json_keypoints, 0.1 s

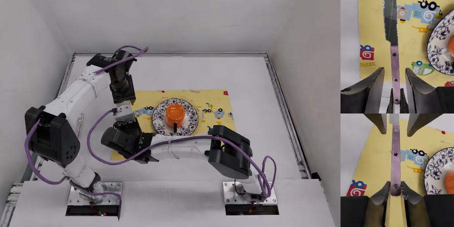R 247 162 144, 91 21 -36, 26 -96 10, 12. L 325 182 169, 29 2 -96, 21 -98 4, 30. Camera -111 12 851, 49 0 -87, 0 -100 0
{"right": {"points": [137.9, 137.1, 187.0, 242.8, 177.6, 142.2, 251.1, 146.8, 145.4]}, "left": {"points": [289.4, 179.7, 283.3, 329.9, 158.1, 169.6, 319.4, 206.9, 167.6]}}

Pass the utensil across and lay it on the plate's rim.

{"right": {"points": [138.4, 132.2, 195.2, 247.5, 165.1, 156.1, 252.0, 145.7, 157.4]}, "left": {"points": [291.6, 181.6, 291.4, 333.2, 160.8, 177.9, 322.4, 210.3, 176.2]}}
